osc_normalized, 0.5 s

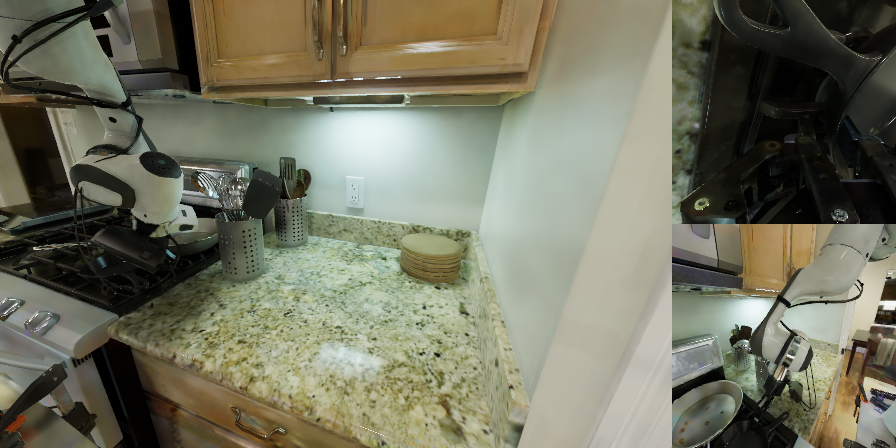R 417 330 52, 10 56 -82, -35 79 50, 24. Camera 46 -390 404, 86 39 -33, 42 -91 2

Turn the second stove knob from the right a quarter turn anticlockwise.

[-0.383, -0.057, 0.145, -0.288, 0.201, -0.127, 0.34]
